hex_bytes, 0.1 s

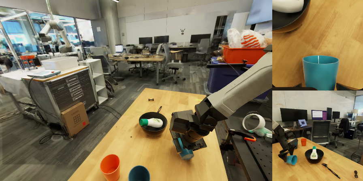R 198 478 334, -6 88 46, 99 0 13, 74. Camera 519, -3 43 90, 100 6 0

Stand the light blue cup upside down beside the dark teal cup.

7E081281D7F08BA7F3000
